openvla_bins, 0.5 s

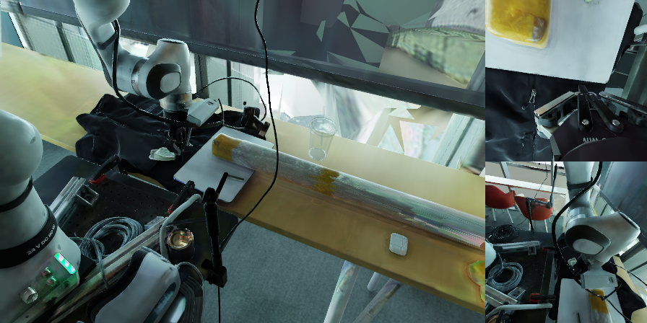R -192 -12 1052, -4 85 52, -29 49 -82, 2. Camera 745, 0 -74 -67

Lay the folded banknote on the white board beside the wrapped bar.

108 98 136 125 113 118 196
